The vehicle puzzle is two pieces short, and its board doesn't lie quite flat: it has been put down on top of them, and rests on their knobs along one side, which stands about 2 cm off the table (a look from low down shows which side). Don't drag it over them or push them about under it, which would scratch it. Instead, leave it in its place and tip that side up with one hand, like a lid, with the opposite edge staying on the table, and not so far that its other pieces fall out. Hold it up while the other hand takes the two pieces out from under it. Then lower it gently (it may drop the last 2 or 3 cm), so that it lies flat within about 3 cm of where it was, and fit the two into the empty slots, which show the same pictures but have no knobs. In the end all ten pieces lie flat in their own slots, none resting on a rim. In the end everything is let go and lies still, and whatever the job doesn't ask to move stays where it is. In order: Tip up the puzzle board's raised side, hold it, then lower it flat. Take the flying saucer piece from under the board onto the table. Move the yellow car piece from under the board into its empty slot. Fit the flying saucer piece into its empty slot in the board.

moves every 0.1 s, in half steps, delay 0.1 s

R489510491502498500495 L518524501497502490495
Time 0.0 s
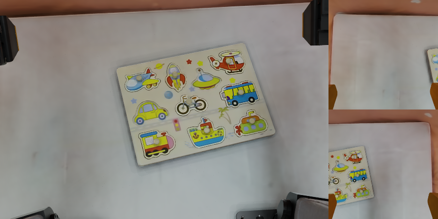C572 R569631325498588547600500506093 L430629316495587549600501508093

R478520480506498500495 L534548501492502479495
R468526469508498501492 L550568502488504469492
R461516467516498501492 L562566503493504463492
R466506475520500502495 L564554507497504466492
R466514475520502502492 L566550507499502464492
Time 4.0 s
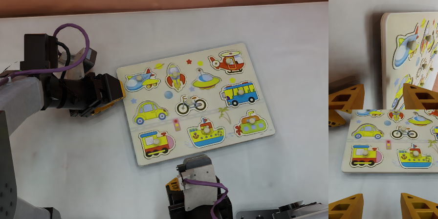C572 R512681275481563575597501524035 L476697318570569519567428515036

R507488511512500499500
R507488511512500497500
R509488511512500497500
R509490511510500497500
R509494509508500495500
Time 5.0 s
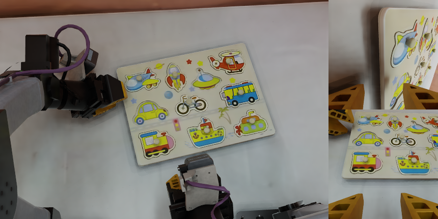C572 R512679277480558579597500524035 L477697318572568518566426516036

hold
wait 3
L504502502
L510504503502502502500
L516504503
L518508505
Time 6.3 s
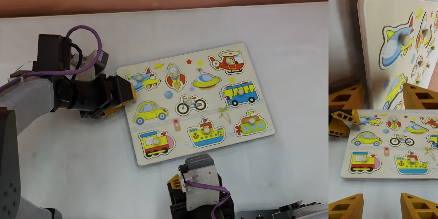C572 R512679277480558579597500524035 L482697317573567515565426516036

L501506516509496493500
L501502516512496479500
L503494514515498467500
L501484514516498457500
L501482512516498453500
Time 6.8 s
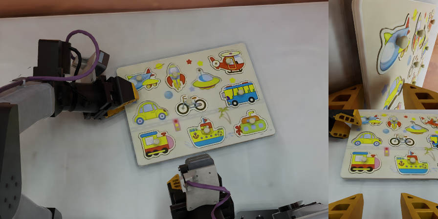C572 R512679277480558579597500524035 L484698318579559518557419514035

L499476508516500451500
L500472506518500451500
L500468504515500459495
L502462504513502467495
L503456506512502479492
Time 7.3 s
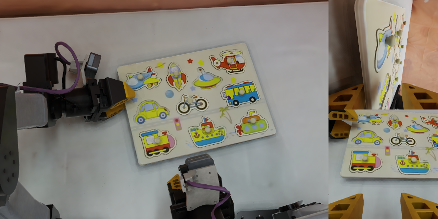C572 R512679277480558579597500524035 L484695318591535522534406510032

L503450512513502487492
L505432510510502501492
L509412511509502511492
L519384518508502525492
L526378522505502537492
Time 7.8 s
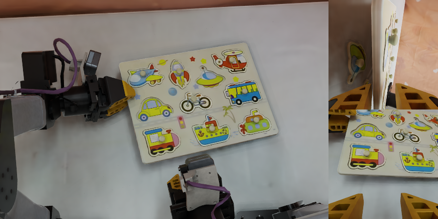C572 R512679277480558579597500524035 L485687318592533521531406511018

L535386519496498544493
L535398511490496549494
L537408509486492551495
L537410509486490553495
L541412511488488553495
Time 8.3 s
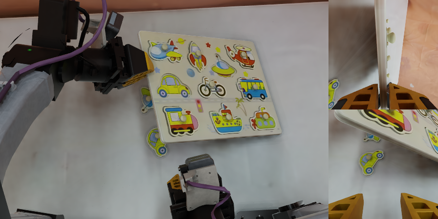C572 R512679277480558579597500524035 L495667322584552517552415509007

L543418514488488553495
L537438517488488549495
L531452519488488543506
L519466516491488537500
L513472513493488532500
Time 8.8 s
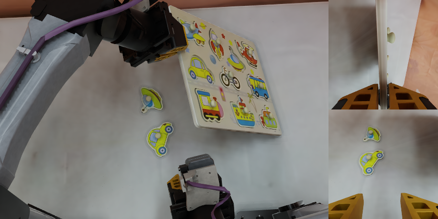C572 R513679277480558579597500524035 L509649324565575512574434514006

L501484510496488526500
L493490509498490522500
L487496509499490518500
L485498509501490516500
L483500509501490512500
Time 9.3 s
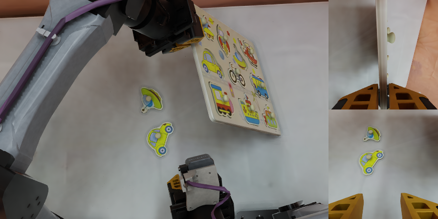C572 R513679277480558579597500524035 L513645325558581511579441515006

L483502509501490512500
L483502509501492512500
L483502509501492510500
L483504509501492510500
L485506509501494508500
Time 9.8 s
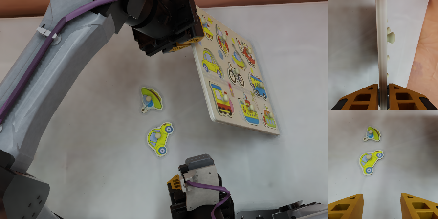C572 R513679277480558579597500524035 L513645325556582511580443516006

L487504509501494508500
L491506507502496506500
L494506505
L496506506
L498506506
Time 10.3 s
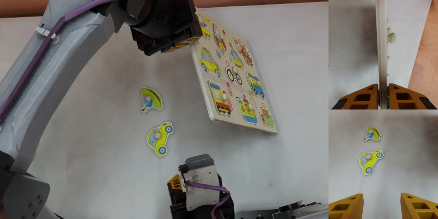C572 R513679277480558579597500524035 L512644325554583512581444518007

L498506506
L498506506
L498506506
L498506506
L498506504
L498506504
L498506502
L498506502
L498506502
L498506502
L498506502
L500506502
L500504502
L500504502
L500504502
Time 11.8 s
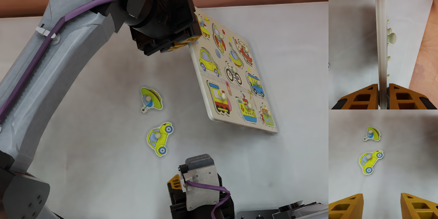C572 R513679277480558579597500524035 L511644325554583513582445518007

hold
hold
hold
hold
R488508525496508500500 L502500496
R478516550492514499500 L502500496
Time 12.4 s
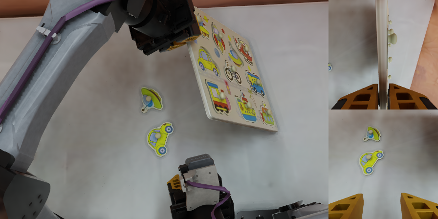C572 R512679277480558579597500524035 L511645326552584513582446518007

R468522572488518499500 L502500496
R456524575486514499500 L502500496
R448524566486508501500 L502500496
R440520567486506503500 L502500496
R432512571487508507500 L502500496
